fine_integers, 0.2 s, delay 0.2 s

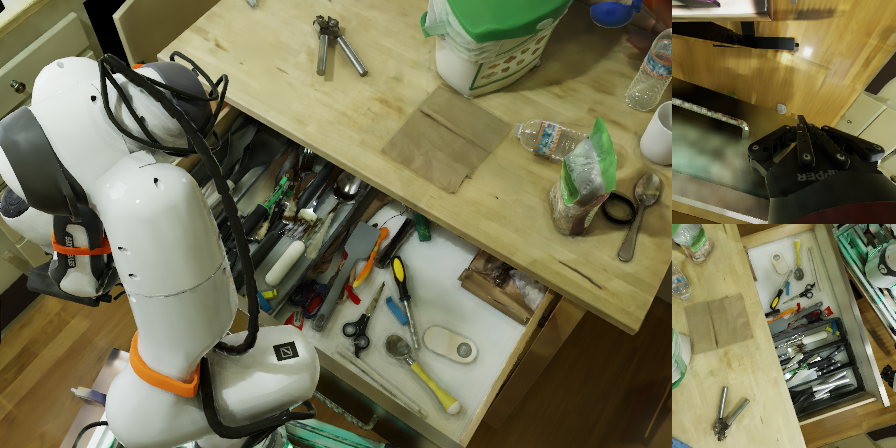R 230 365 -144, 16 -13 -98, -1 99 -13, 0. Camera -185 -219 1032, 48 17 -86, 33 -94 0
23004,36454,-14359,-377,29734,-1933,0

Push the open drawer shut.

26124,35495,-14804,-324,28588,-1588,45
